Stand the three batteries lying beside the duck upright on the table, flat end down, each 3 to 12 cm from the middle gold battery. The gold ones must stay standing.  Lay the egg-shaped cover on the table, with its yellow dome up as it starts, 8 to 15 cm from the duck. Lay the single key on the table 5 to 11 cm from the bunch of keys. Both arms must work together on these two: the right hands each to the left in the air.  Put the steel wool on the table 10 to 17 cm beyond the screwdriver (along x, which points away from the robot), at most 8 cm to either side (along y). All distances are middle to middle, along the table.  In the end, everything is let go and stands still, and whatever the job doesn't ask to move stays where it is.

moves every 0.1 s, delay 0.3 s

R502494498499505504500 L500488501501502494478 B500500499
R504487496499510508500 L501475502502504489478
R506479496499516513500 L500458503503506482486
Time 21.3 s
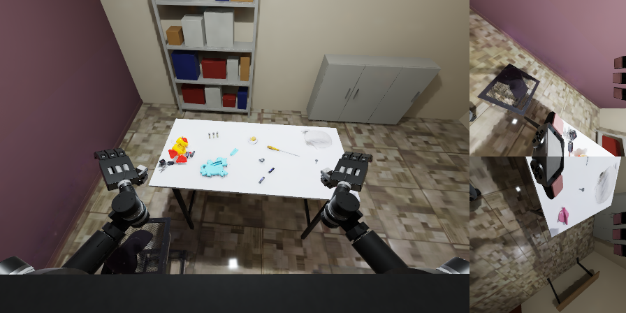C551 R621697375485563576599506514117e618651258 L377693377519561577598495480122e377651259 E500550

R508474494498520517500 L501446504503508476483
R506472494498520518494 L500442505504508475485
R507472494498521517494 L500442505505507475483
R508472495498521517500 L499442505504507475485
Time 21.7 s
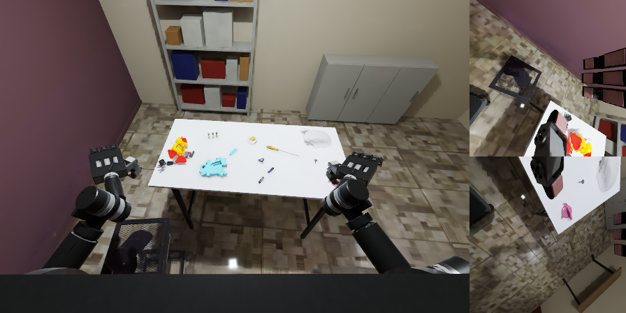C551 R624690373491563577597521493117e614650262 L378679379538553576592474472084e368650255 E500550

R507472495498521517500 L499442505504508475483
R507472495499521517496 L498444505504508477500
R508472495499520517500 L499448505504507478500
R509471494498521517500 L498463504503504485500
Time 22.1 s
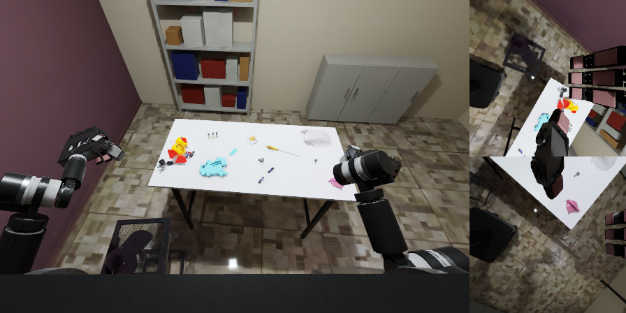C551 R628678369500565576581544462111e607644273 L379654380564528572571442460050e351644256 E500550

R508471494498521516500 L498478502501503492500
R508472495498520516496 L500490501501502496500
R509472495498520517500 L499498501
R510471495498521517500
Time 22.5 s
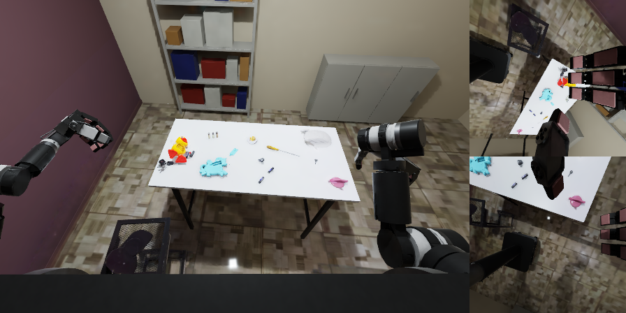C551 R631666366507568573550561438107e605635287 L379635382575506566548427451050e340638258 E500550

R510471495498521516500
R509472495498520516500
R509474494498520516500
R507481496499514511500
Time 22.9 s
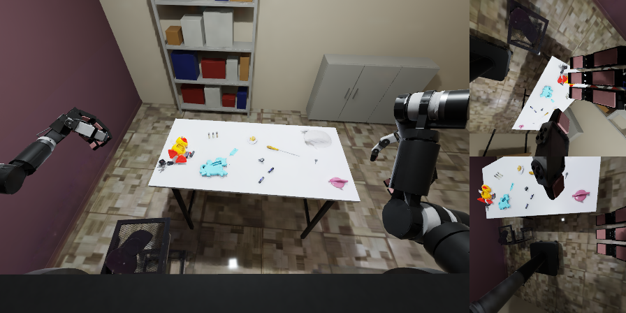C551 R635653363511573567511566426103e609623300 L379633382576504565546427450050e339637258 E500550

R505488498500508506500
R501495499500504503500
hold
hold
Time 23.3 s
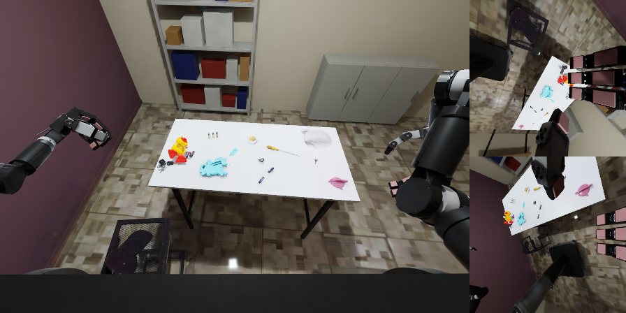C551 R638644361513577562479563425103e615613308 L379633382576504565546427450050e339637258 E500550

hold
B505500501
B510500501
B515499502
B519499502
B521499503
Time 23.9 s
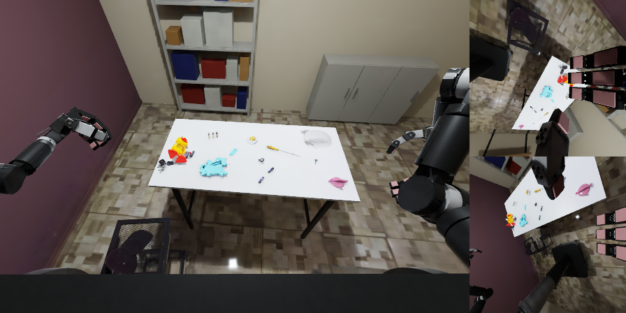C551 R639643360513577562477563426103e616612309 L379633382576504565546427450050e339637258 E500550

B521499503
B521498503
B521498504
B521498504
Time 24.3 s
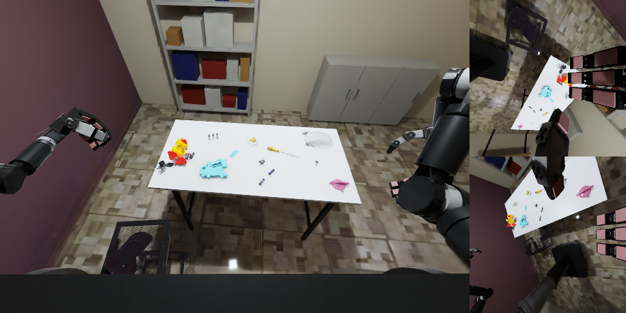C550 R639642365512578562477563426103e617610313 L379632386575504566547427451050e340635261 E500550

B522498503
B522498503
B522498503
B522497503
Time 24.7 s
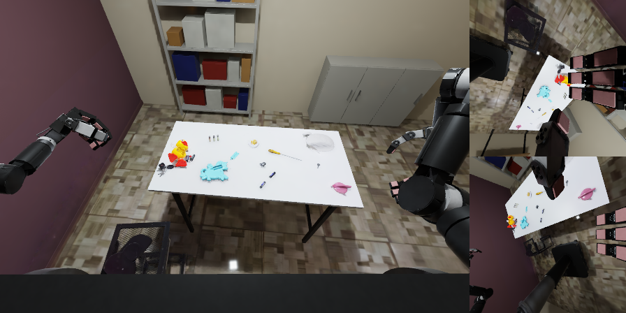C551 R642645362513578562476563426103e620614310 L383635385576504565546427450050e342639261 E500550

B521497504
B521497504
B521497504
B521497504
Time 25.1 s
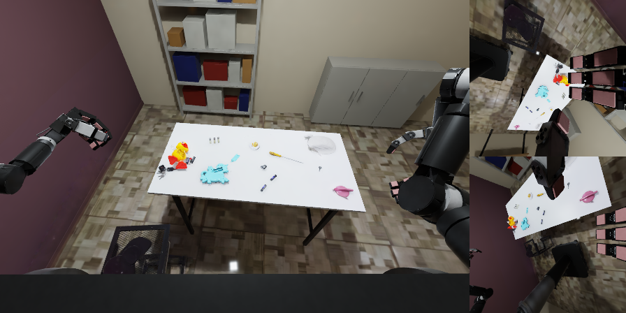C550 R640647363512578562477563426103e618616311 L380638383575504566547427451050e341641258 E500550

B521497503
B521497503
B521498503
B521498503
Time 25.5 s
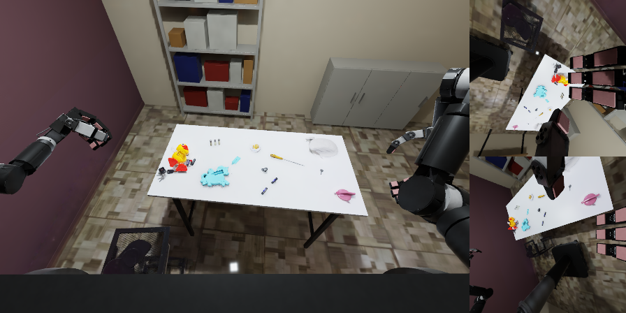C551 R637647362512578562477563426103e615616310 L377637382575504566547427451050e338641257 E500550

B521498504
B522497504
B522497504
B522497504
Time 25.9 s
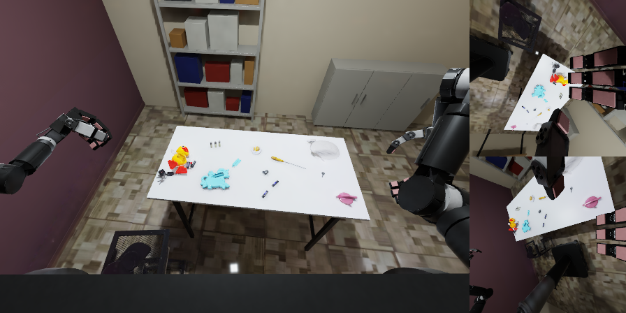C551 R642644361512578562477563426103e619613309 L382634382575504566547427450050e342637258 E500550

B522497503
B521497503
B521497503
B521498504
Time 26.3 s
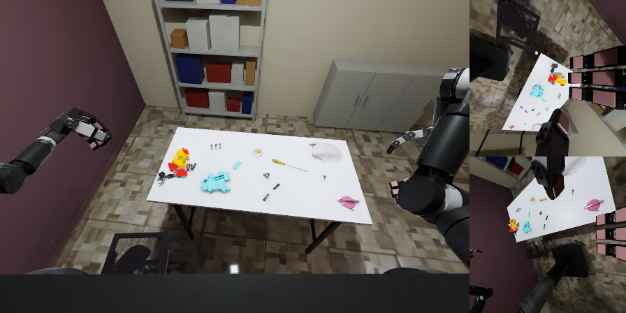C550 R637644366512578562478563426103e615613313 L377634384575504566547427451050e338637259 E500550

B521498504
B521498503
B521498503
B521497503
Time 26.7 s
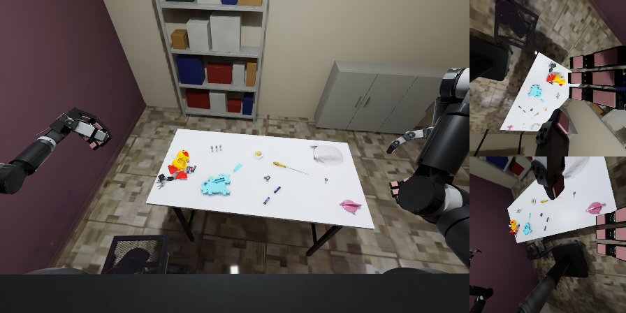C550 R638642361513578562476563426103e615611309 L378633384576504565546427450050e337636260 E500550

B522497504
B522497504
B522497504
B522498504
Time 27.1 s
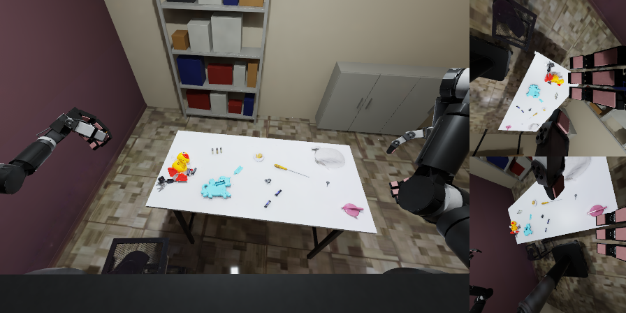C551 R639645363512578562477563426103e617614310 L379636382575504566547427451050e340639257 E500550

B521498503
B521498503
B521498503
B521498503
